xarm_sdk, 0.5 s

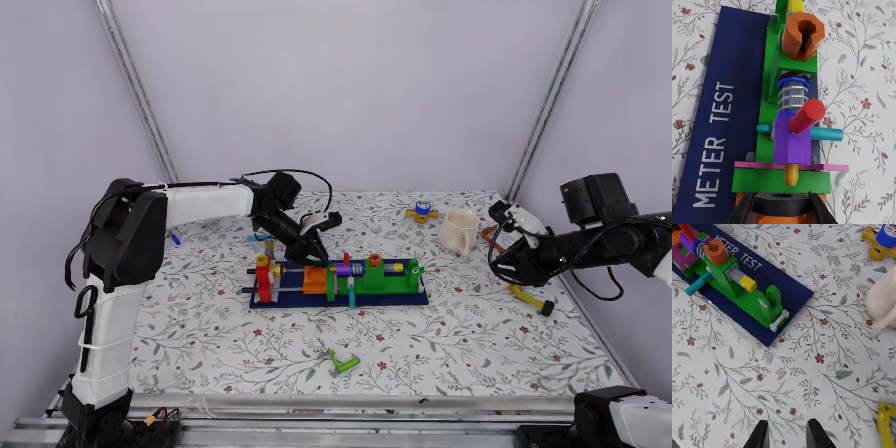R 249 -291 208, 50 44 -74, 66 -75 0, 21. L 357 53 107, -10 -71 -70, -98 -5 20, 29. Camera -173 6 660, 77 2 -64, 1 -100 -2
right.set_servo_cartesian([248.8, -290.5, 208.3, -179.9, -42.0, 41.4])
right.set_gripper_position(200)
left.set_servo_cartesian([357.1, 53.0, 106.6, 164.4, -43.4, -76.2])
left.set_gripper_position(275)

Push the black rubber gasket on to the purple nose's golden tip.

right.set_servo_cartesian([248.6, -290.5, 208.1, -179.9, -42.0, 41.3])
right.set_gripper_position(198)
left.set_servo_cartesian([347.4, 59.4, 89.0, 159.3, -43.0, -73.8])
left.set_gripper_position(0)
